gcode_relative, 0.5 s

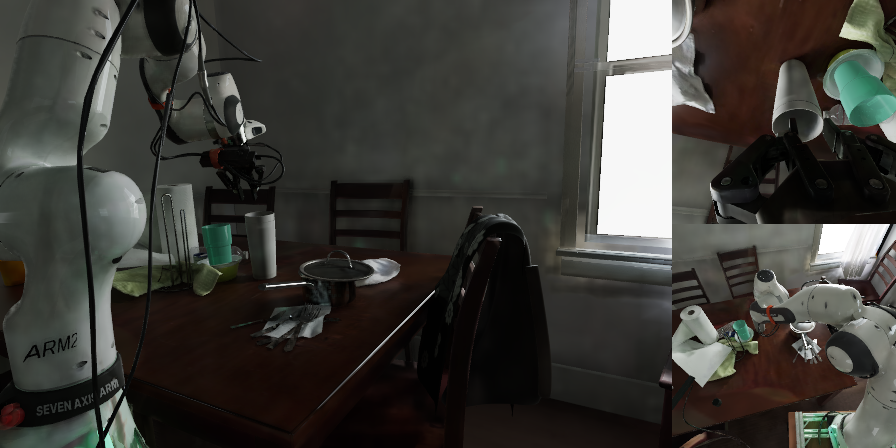R 602 459 263, 33 21 -92, -58 82 -2, 35. Camera -128 -609 430, 70 69 -20, 70 -72 -5

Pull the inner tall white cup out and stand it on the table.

G91 G1 X3.9 Y18.9 Z-10.8 A0.0 B-1.1 C0.7 S35.1
